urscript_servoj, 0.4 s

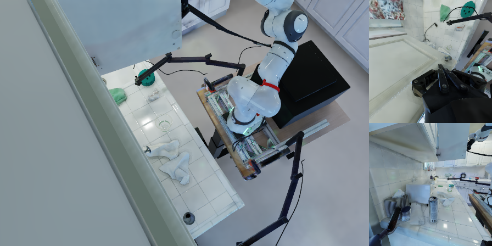R joints 27 -67 -49 -103 -14 84 -121, 244 -329 588, 58 36 -73, -77 -7 -64, 1. Camera 523 327 1351, -17 -33 -93, -89 46 0
servoj([0.4692, -1.1722, -0.8602, -1.8005, -0.2506, 1.4745, -2.1120])
rq_move(253)

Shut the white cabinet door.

servoj([0.3215, -1.2695, -0.6955, -2.1180, -0.2049, 1.6779, -1.9199])
rq_move(254)
